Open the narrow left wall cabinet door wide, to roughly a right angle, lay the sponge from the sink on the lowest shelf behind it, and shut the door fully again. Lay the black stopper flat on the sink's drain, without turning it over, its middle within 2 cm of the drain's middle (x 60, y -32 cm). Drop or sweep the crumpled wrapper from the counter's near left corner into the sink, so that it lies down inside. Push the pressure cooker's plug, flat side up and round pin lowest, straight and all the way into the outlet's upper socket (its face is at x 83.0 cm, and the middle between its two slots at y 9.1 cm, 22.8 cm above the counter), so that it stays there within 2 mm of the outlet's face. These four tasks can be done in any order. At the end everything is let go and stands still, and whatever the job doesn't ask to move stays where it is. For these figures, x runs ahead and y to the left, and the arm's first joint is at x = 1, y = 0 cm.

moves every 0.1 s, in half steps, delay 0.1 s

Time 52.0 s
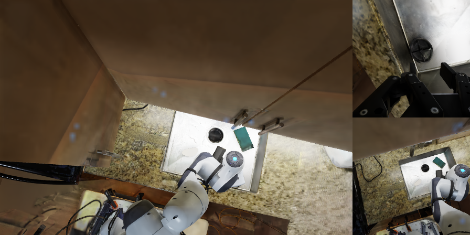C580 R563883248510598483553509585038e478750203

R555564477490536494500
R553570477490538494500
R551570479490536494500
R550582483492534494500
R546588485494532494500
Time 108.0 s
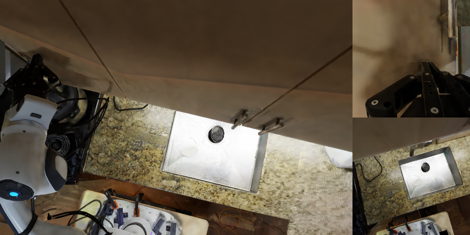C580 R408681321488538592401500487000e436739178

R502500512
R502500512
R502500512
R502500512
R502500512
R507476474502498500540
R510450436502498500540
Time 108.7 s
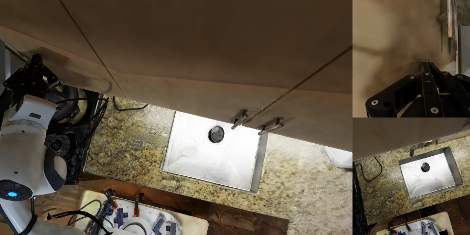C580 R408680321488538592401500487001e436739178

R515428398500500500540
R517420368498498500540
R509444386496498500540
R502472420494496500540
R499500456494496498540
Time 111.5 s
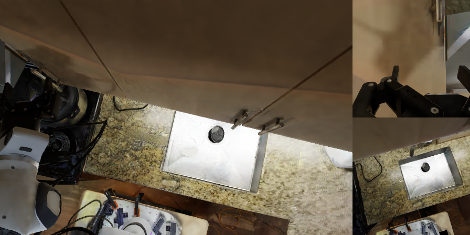C580 R411668303488537592401500487083e436739172

hold
hold
hold
hold
hold
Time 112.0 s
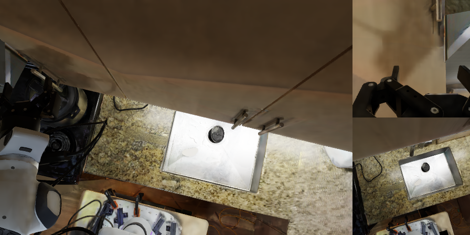C580 R411668303488537592401500487083e436739172

done
